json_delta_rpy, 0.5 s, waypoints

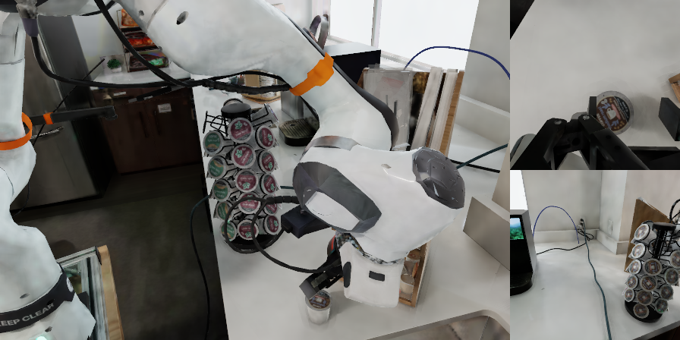R 466 -185 86, -7 50 -86, 98 17 2, 63. Camera 200 -547 572, 34 80 -48, 89 -44 -9

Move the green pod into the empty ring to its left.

{"arm": {"position": {"x": -51.8, "y": 48.6, "z": 90.4}, "rotation": {"roll": -6.9, "pitch": -2.1, "yaw": 24.3}, "grip": 0.71}}
